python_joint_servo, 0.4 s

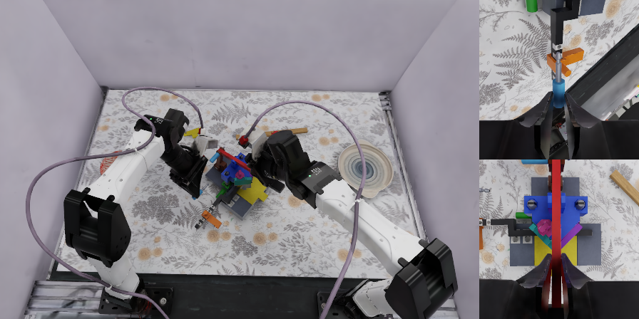R joints 37 92 73 -23 -12 -11, 335 -19 185, 47 60 -65, 80 -61 2, 10. L joints -16 109 93 -77 30 17, 282 146 142, -17 -47 -87, -49 -73 48, 12. Camera -5 10 909, 46 2 -89, 2 -100 0
right.servo_j([0.639, 1.609, 1.282, -0.405, -0.204, -0.192])
right.gripper.move(0.010)
left.servo_j([-0.283, 1.907, 1.627, -1.337, 0.522, 0.296])
left.gripper.move(0.012)

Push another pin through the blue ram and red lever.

right.gripper.move(0.000)
left.servo_j([-0.362, 1.976, 1.798, -1.326, 0.564, 0.187])
left.gripper.move(0.000)
